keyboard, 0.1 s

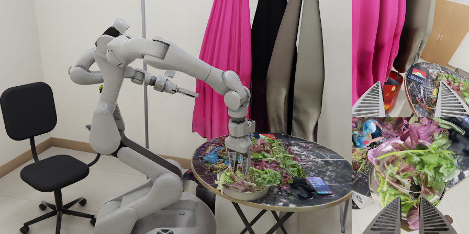R 261 738 1376, 10 99 13, 75 1 -66, 41. L 109 623 2063, 94 34 0, 11 -32 -94, 118. Base. Camera 852, 0 34 94, 100 0 0

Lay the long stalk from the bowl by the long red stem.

R> a19 s5 i3 q6 l1 x1
